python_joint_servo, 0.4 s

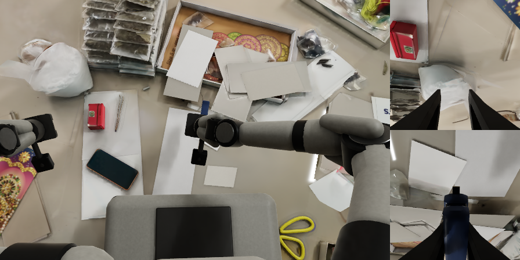R joints -62 26 -99 -93 -55 7 -52, 407 -33 138, 37 -4 -93, 15 99 2, 20. L joints -55 75 -84 -90 -77 -16 -16, 384 424 187, 42 12 -90, -26 96 1, 30. Camera 106 49 999, 31 -6 -95, -2 -100 6
right.servo_j([-1.073, 0.454, -1.722, -1.618, -0.957, 0.125, -0.901])
right.gripper.move(0.020)
left.servo_j([-0.957, 1.306, -1.460, -1.570, -1.346, -0.271, -0.282])
left.gripper.move(0.030)

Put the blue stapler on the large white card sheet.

right.servo_j([-0.712, 0.064, -1.459, -1.254, -1.330, -0.078, -0.991])
right.gripper.move(0.000)
